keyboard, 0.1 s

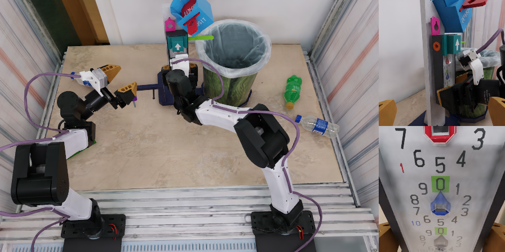R -40 762 672, -8 20 98, 100 -1 8, 68. L -201 675 556, 74 -16 65, 66 -1 -75, 78. Camera 967, 0 87 49, 100 1 0

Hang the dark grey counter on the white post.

R> w1 x41
